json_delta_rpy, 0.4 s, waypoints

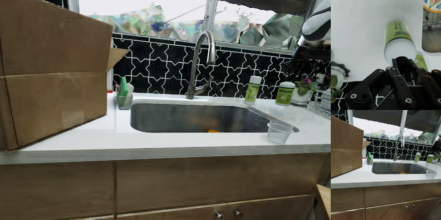R 544 335 438, 34 13 -93, -50 86 -6, 26. Camera -517 424 489, 81 49 -32, 54 -83 10

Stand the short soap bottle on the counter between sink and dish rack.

{"arm": {"position": {"x": -5.4, "y": -60.9, "z": -26.8}, "rotation": {"roll": 3.3, "pitch": 0.9, "yaw": 9.7}, "grip": 0.00}}
